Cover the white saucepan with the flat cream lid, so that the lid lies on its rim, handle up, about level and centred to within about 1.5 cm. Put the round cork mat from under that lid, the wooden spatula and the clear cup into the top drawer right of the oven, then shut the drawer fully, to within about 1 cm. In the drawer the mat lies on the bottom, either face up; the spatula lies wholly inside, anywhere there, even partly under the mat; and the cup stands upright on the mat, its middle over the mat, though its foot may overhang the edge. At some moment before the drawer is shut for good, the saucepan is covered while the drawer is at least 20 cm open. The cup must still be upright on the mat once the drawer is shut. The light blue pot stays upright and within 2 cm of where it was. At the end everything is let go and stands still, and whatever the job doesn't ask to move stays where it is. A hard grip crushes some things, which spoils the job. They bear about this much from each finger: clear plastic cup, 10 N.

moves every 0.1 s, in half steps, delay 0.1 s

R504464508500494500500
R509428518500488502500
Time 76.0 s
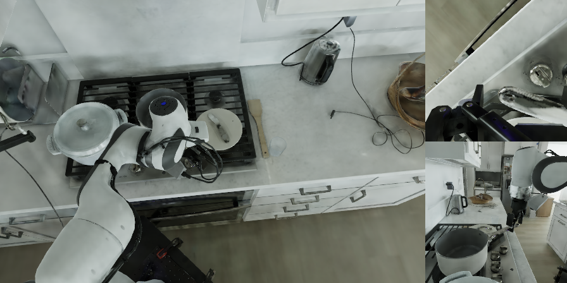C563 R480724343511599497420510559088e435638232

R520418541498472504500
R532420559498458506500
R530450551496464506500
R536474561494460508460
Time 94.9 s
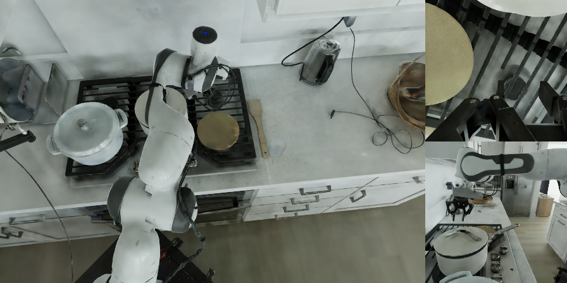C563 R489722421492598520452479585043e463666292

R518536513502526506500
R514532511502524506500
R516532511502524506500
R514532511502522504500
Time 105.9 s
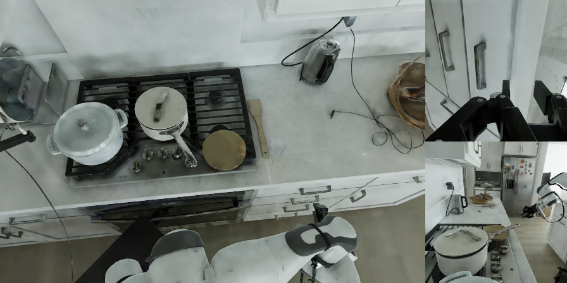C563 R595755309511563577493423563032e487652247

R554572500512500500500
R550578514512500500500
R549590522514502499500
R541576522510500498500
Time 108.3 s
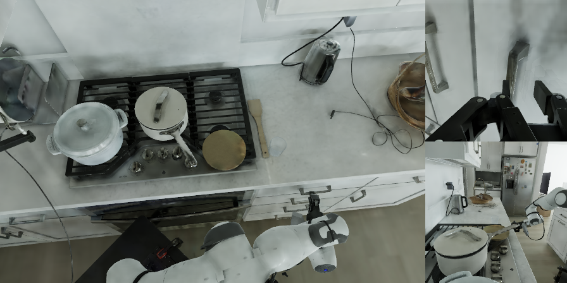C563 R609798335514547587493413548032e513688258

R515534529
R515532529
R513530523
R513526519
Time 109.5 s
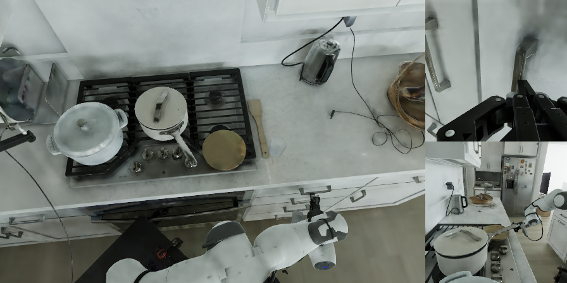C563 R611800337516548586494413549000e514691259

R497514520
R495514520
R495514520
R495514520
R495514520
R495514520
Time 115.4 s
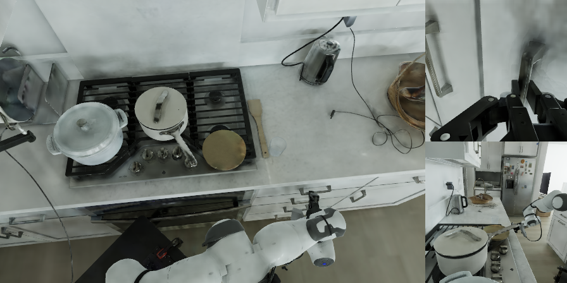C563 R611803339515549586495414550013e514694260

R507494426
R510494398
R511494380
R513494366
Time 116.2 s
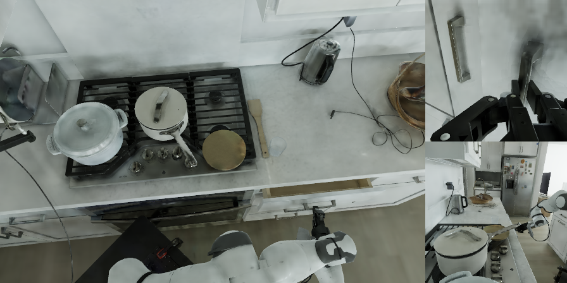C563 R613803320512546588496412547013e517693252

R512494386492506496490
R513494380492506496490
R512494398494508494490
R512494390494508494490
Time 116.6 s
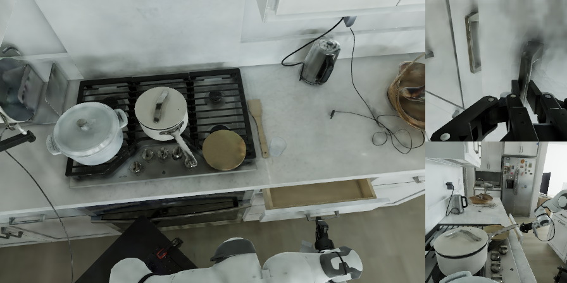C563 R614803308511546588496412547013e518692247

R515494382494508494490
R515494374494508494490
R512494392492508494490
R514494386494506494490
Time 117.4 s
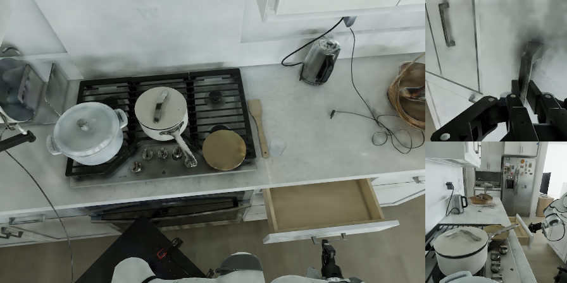C563 R616803285512547587496412548013e519692238

R514494392496504496490
R516494387
R514494404
R514494398
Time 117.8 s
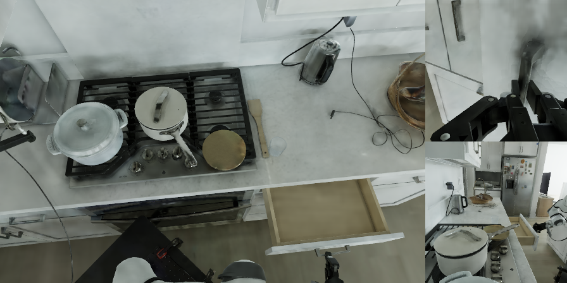C563 R617803273513548587495413549013e519693233

R516494393
R516494385
R516494405
R516494397
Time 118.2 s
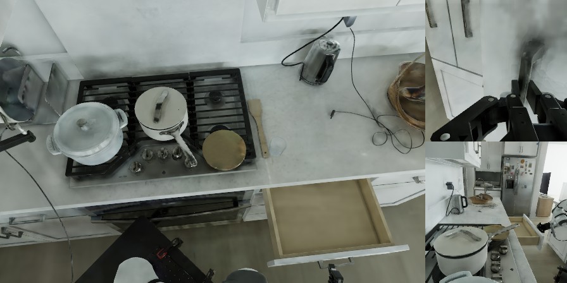C563 R618803261513548587495413549013e520695228

R516494393
R516494391
R516494405
R516494409
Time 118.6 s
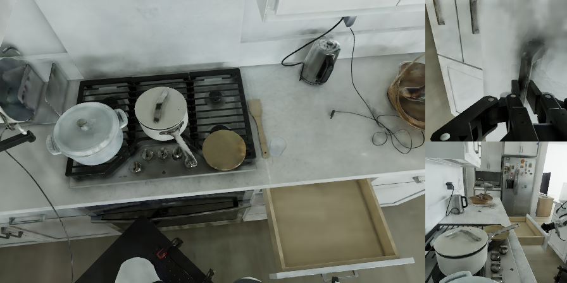C563 R619803250514548587495413549013e520698223

R515494419
R515494427
R513494434
R512492440
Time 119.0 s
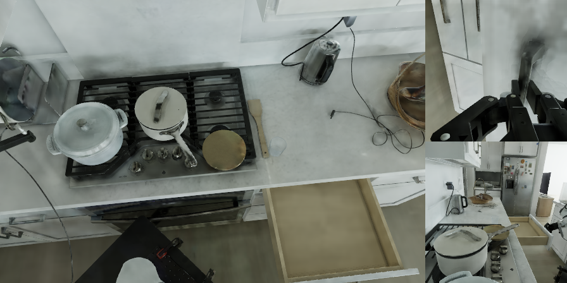C563 R620803241514548587495413549013e520700219

R512494448
R512494452
R512492454
R512492454
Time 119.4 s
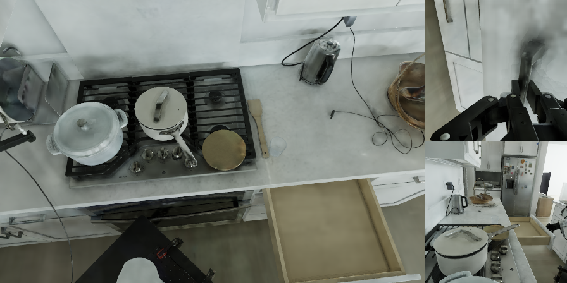C563 R621803237513548587495413549013e520702217

R512494452
R512492456
R511492462
R511492466
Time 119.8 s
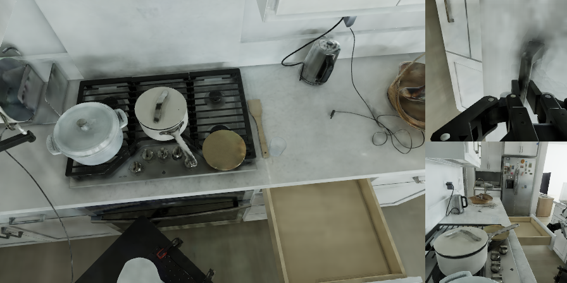C563 R621803235513548587495413549013e520704216

R511492470
R511492472
R509494474
R509494478
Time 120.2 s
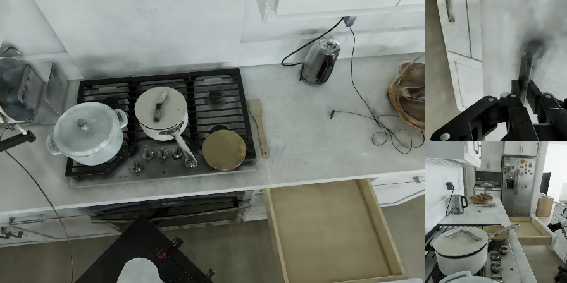C563 R621803233513548587495413549013e520704215

R509494484
R508494492
R508494502
R506494508
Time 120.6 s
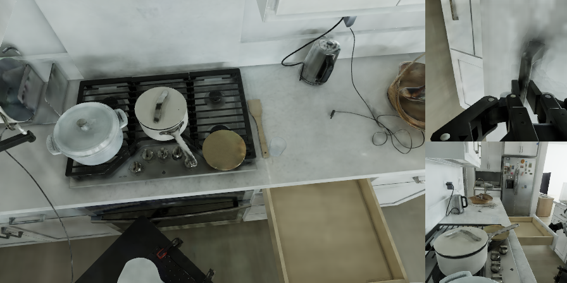C563 R621803230514549586495413550013e520705214

R506494510
R506494510
R504486496502502498531
R501478484502502498531
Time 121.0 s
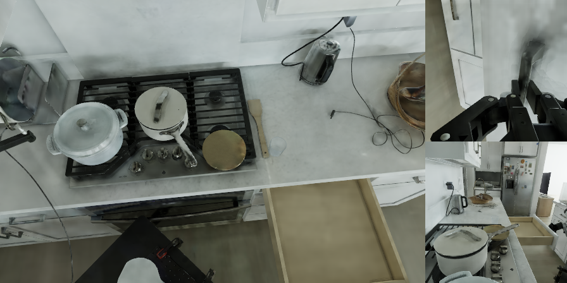C563 R621803229514549586495414550013e520704214

R497460470500504500530
R485456463500504504521
R473432467495510514512
R461412474491516524500
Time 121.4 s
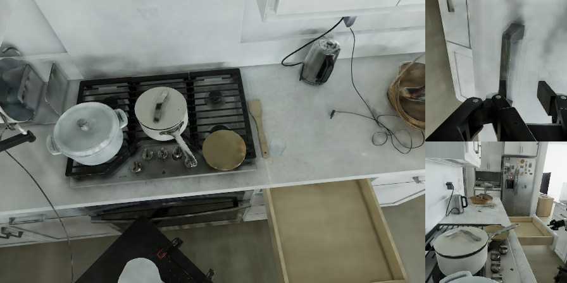C563 R625794225517547586494413549042e519700213

R450394494487520530500
R438382512483522533500
R424392551481524537500
R415410581481528537500
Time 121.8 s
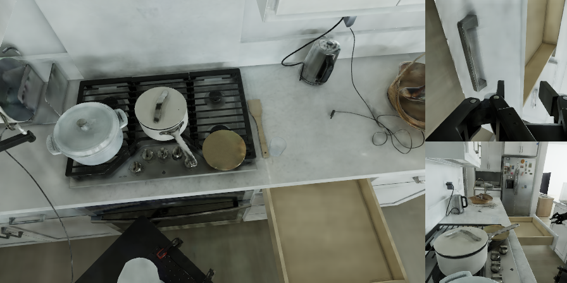C563 R624773222520551583507414551043e514686216

R412450599481526533500
R410482603483524529500
R410506595483520527500
R421524565485516521500
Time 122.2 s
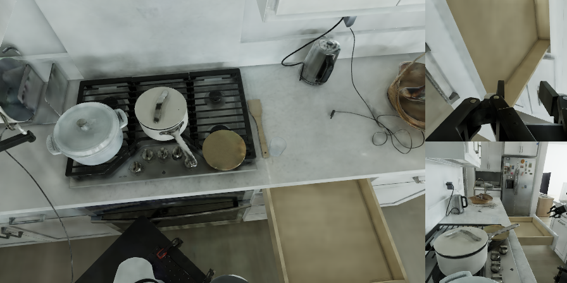C563 R619757235522559578523419554043e504667226

R426524559485514519500
R428520559485516519500
R427514567485516521500
R436516556485512517500
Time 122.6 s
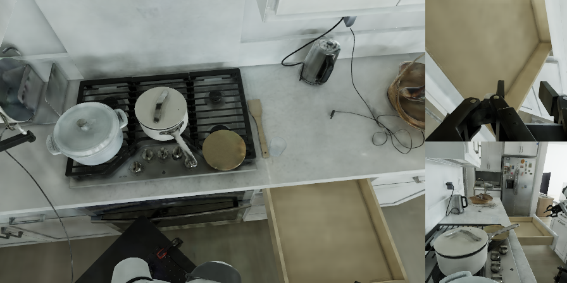C563 R614754246522562575533423554043e497659232

R436512560485512517500
R436512560485514517500
R433510567483516519500
R438516554485512517500
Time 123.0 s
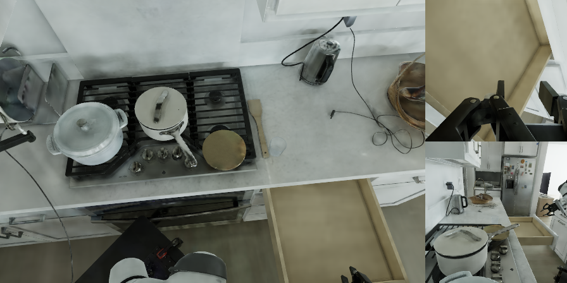C563 R610750257522566572541427554043e490654236

R436514558485512517500
R436512560483514517500
R435510566483514517500
R442514554485512513500
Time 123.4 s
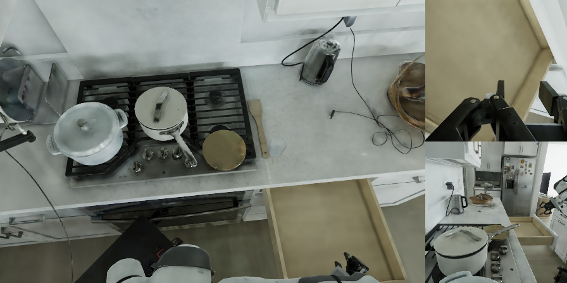C563 R606746267521570569550432554043e484650239

R442512558485512513500
R440512560485512515500
R437510568483514517500
R446514554485512513500
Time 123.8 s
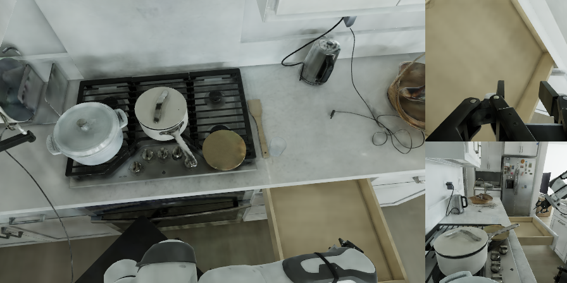C563 R601741278521573565557437552043e478646241

R446512558485512513500
R444512558483512515500
R441510566483514515500
R450514552486510511500
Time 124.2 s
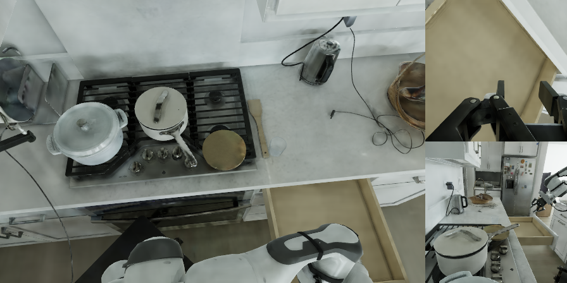C563 R597737288519576562564443551043e474645242

R450514558486510511500
R448516558485512513500
R445514566483514515500
R452518554486512511500
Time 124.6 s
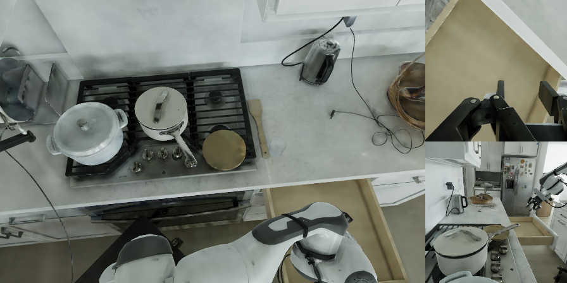C563 R592734299517580558571449549043e470643243

R454518560486512509500
R454518562486512511500
R451518572485512513500
R460520558488510510500
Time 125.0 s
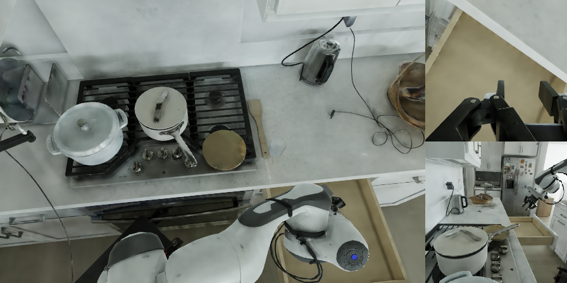C563 R587731309515583554577456546043e468643244

R464520563488510510491
R463522565486512509491
R461522575486512511493
R465524565488508510500
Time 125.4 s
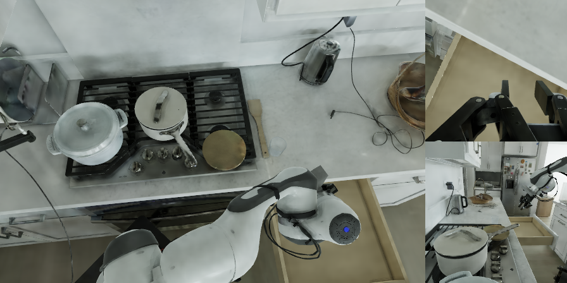C563 R582729320513585550583463542034e467643246

R465528569488508510500
R467534571486510511500
R465538581485512515500
R469540567485508513500
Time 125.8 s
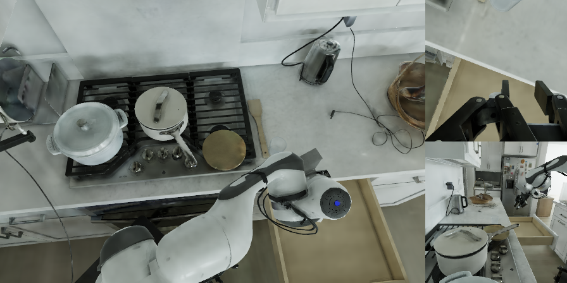C563 R577727330512587548587468538034e466643248

R469542571485508513500
R467544573485508513500
R463544583485510515500
R469544569486506511500
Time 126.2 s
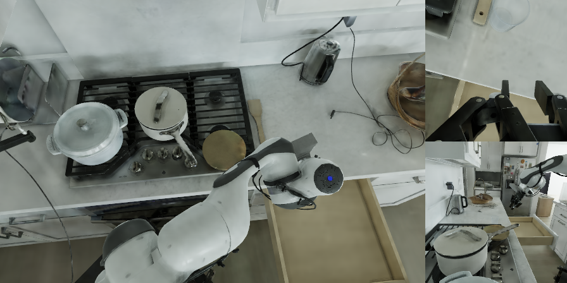C563 R573727341508589544591475533034e467644252

R469544573486506511500
R467546575485508513500
R463546583485510515500
R469544569486506511500
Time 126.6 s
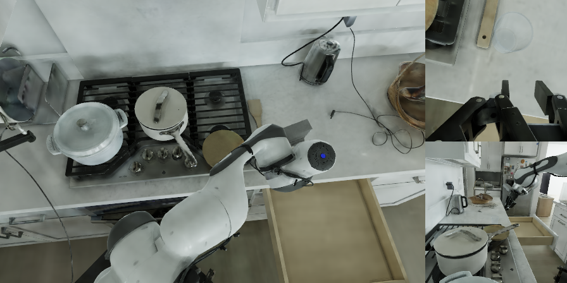C563 R568728352505591541594482528034e469646257

R471546573486506511500
R469546577486508511500
R465546587485510513500
R471546571488506512500
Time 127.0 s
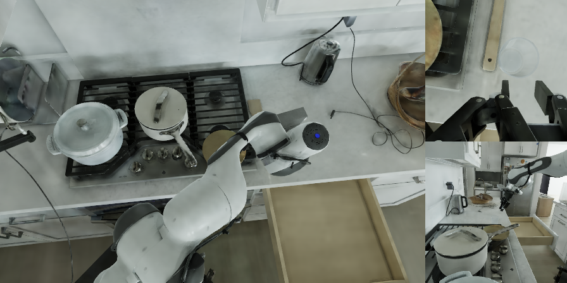C563 R563729363501592538597489523034e471649263

R471546575486506511500
R471548577486508511500
R469546585485508513500
R471546575486506509500e532550555
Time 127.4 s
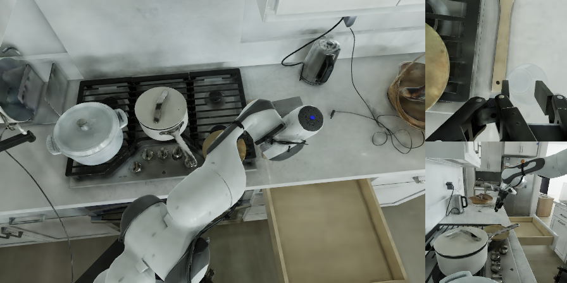C563 R559730373497593536598496518034e474653269

R475546569488506510500
R480546559488504508500
R484544549490504508500
R486544544490502506500
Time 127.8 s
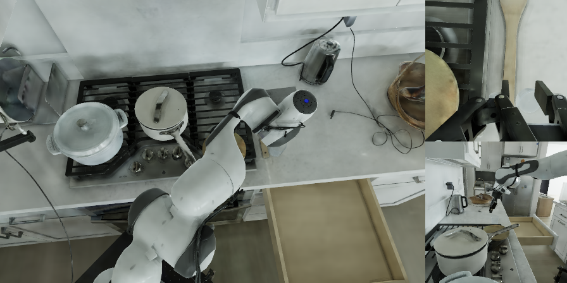C563 R555730382494594533599501514034e476658275

R487542538490502506500
R487542532490500504500
R487542530492500504500
R487542528492500504500
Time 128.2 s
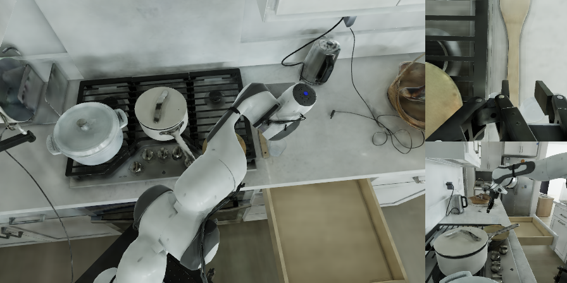C563 R553731388492594532599505511034e478662278

R485542525492500504500
R485542527492500502500
R485542523492498502500
R487542518492496500500
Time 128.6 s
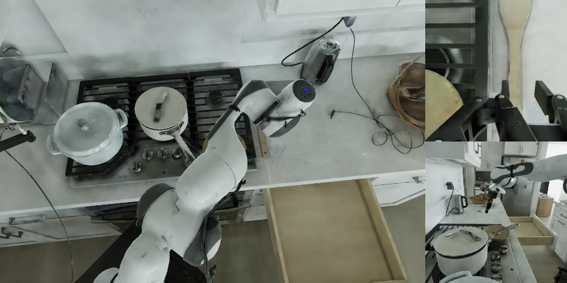C563 R553731390491594531599507509034e479664280

R490542512492496500500
R492542508492496500500
R490542506494496500500
R490542506494496500500
